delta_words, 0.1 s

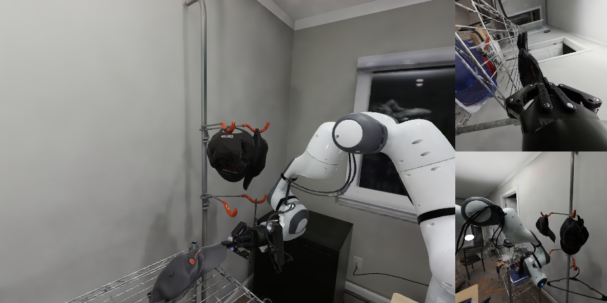R 2 438 690, -88 -2 -47, -9 -97 21, 8. Camera 537, 0 16 99, 100 -2 0

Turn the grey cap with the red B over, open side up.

R right 12 up 35 near 4 tipnear 3 cw 2 tipleft 4 close 7
